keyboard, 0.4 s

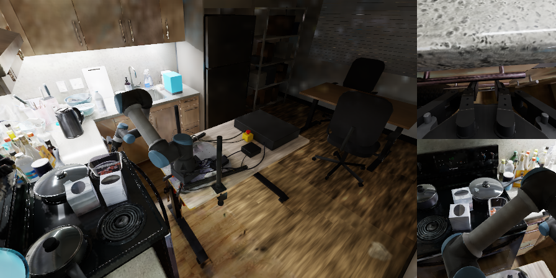R -808 1028 1254, -44 86 -27, -52 0 85, 30. Camera 885, 0 56 83, 100 0 0

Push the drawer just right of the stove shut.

> d8 r7 w5
